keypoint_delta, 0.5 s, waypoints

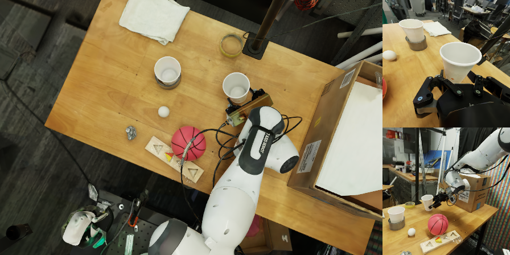R 161 1299 285, -34 59 73, 86 -12 50, 72. Camera 1361, 0 99 13, 100 0 0

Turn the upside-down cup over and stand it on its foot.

R467510472490465525508479513
